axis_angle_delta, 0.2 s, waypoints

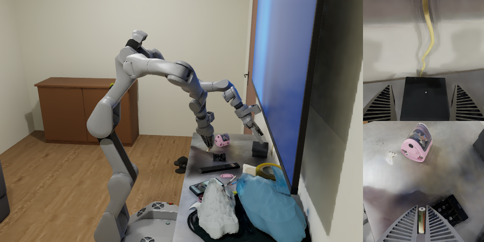R 436 -28 72, 22 35 -91, 88 -48 3, 13. L 748 40 108, 60 -7 -80, -12 -99 0, 118. Base. Camera 455 -1830 887, -10 93 -34, 99 11 0

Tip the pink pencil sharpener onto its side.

right position: 0.3 -0.2 1.5; rotation: 0.88 -0.44 -0.21 16.4; gripper: 0.7
left position: 0.0 0.0 -0.1; rotation: -0.88 -0.23 0.41 0.5; gripper: 12.0
base: 0.0 0.0 0.0
